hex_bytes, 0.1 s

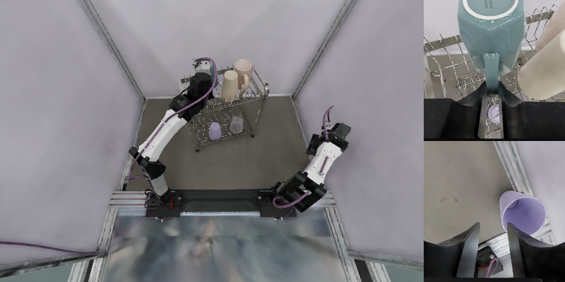R 493 788 352, 28 89 37, 88 -9 -46, 41. L -39 545 584, 12 29 95, 99 -7 -11, 15. Camera 965, -3 87 49, 100 3 0

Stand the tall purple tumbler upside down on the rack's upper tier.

7F781681A7F47EE8038C5800800800800800800FFF
